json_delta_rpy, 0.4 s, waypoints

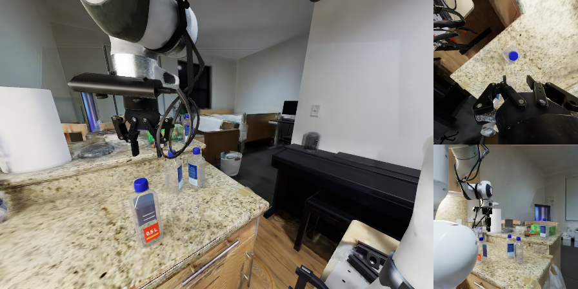R 483 309 232, 3 0 -100, 59 81 2, 60. Camera 98 362 363, 77 -56 -29, -58 -81 2

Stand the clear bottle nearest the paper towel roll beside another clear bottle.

{"arm": {"position": {"x": 123.2, "y": -99.8, "z": -11.3}, "rotation": {"roll": 0.3, "pitch": 1.9, "yaw": 1.2}}}
